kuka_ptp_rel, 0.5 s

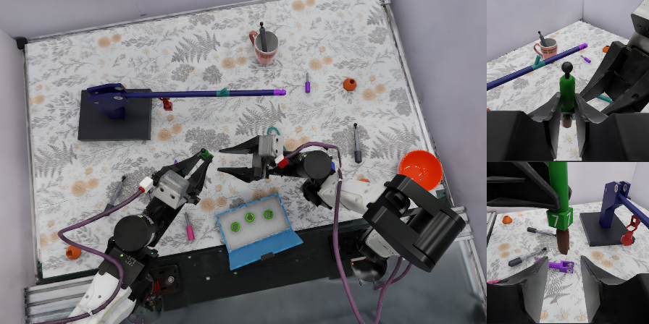R joints 38 98 29 82 -37 8, 257 31 183, 25 95 17, 97 -25 0, 37. L joints -41 52 26 28 4 0, 258 68 247, 71 -70 5, -70 -71 -1, 15. Camera 116 9 883, 18 -3 -98, -18 -98 0

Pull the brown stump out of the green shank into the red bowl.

R: PTP_REL {A1 2.38, A2 2.91, A3 4.03, A4 -1.44, A5 2.17, A6 -0.67}
R: GRIP(36.7)
L: GRIP(0.0)
